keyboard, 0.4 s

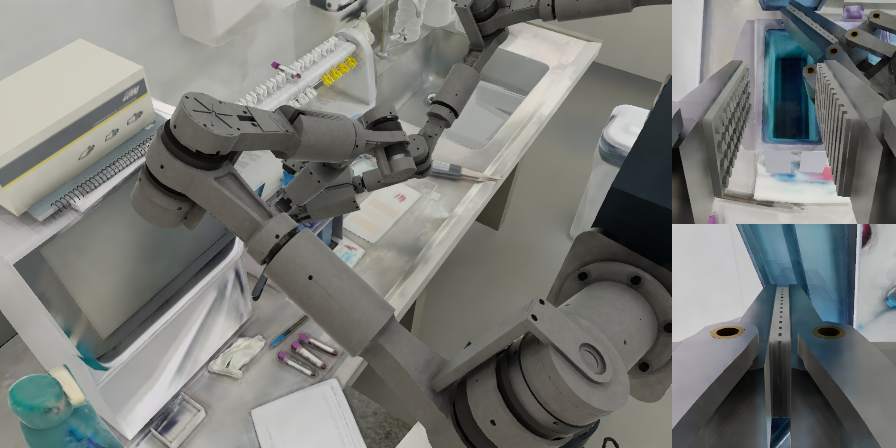R -153 812 777, -95 31 -9, -9 0 100, 0. L -93 723 719, -46 82 33, 58 0 82, 28. Camera 961, 0 73 68, 100 0 0

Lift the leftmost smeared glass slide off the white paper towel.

R> a8 r1 w5 L> d1 s1
